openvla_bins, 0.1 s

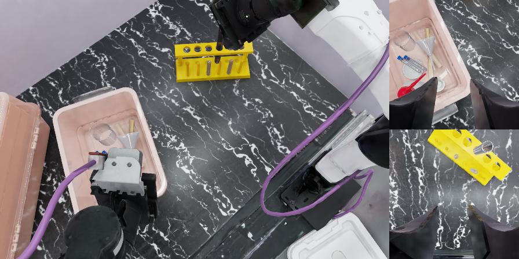R 83 -203 588, -37 -16 91, 75 -63 20, 39. L -106 90 502, 6 -66 75, 100 6 -2, 44. Camera 776, 1 -30 -95

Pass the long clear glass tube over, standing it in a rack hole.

128 127 128 128 128 128 107 128 128 128 128 128 128 124
